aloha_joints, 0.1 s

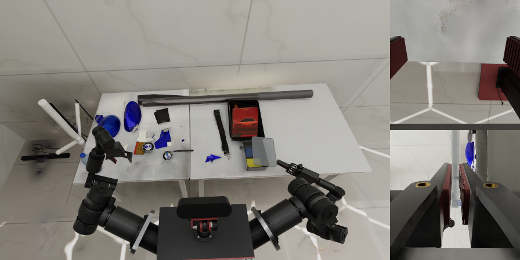R joints -119 83 148 -64 131 113 -18, 348 -497 113, 52 85 6, 1 6 -100, 7. L joints 49 71 -96 -113 -47 142 -50, 385 467 147, 3 0 -100, 3 -100 0, 86. Camera -163 12 1289, 55 0 -83, -3 -100 -3
[0.864, 1.232, -1.668, -1.973, -0.827, 2.471, -0.876, 1.00, -2.078, 1.443, 2.586, -1.117, 2.282, 1.969, -0.306, 0.09]

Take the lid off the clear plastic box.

[0.864, 1.232, -1.668, -1.973, -0.827, 2.471, -0.876, 1.00, -2.100, 1.459, 2.594, -1.121, 2.296, 1.965, -0.319, 0.04]
